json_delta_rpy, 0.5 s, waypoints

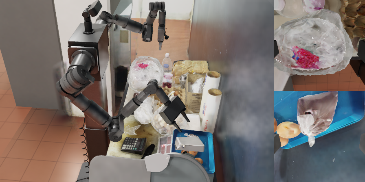R 584 -289 213, 62 -23 -75, 52 84 17, 80. L 420 401 371, 0 -2 -100, -3 -100 2, 80. Camera 449 -1623 1348, -8 82 -56, 99 10 0

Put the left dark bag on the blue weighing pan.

{"done": true}
